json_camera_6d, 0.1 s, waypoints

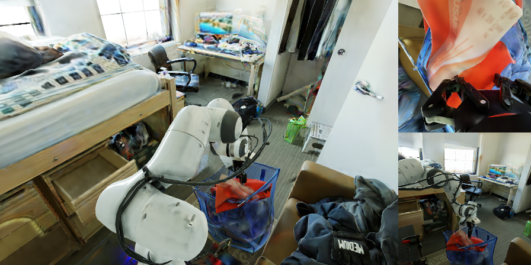R 235 291 1171, 7 93 37, -17 -35 92, 66. Camera 1526, 0 -81 -59
{"arm": {"position": [0.235, 0.291, 1.171], "rotation": [-0.982, 0.131, -0.135, -0.173, -0.353, 0.919], "gripper": 0.066}}

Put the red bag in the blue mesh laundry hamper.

{"arm": {"position": [0.228, 0.296, 1.177], "rotation": [-0.980, 0.124, -0.154, -0.188, -0.354, 0.916], "gripper": 0.026}}
